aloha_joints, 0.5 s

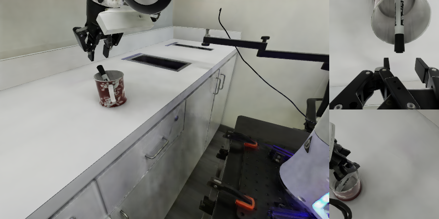R joints -6 4 4 -132 -28 164 38, 627 -10 149, 47 -13 -87, 27 96 0, 45. Camera 218 371 290, 36 -76 -54, -90 -44 1
[-0.102, 0.063, 0.075, -2.312, -0.495, 2.855, 0.669, 0.51]

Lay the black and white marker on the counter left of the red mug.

[-0.102, 0.098, 0.066, -2.310, -0.549, 2.886, 0.717, 0.52]
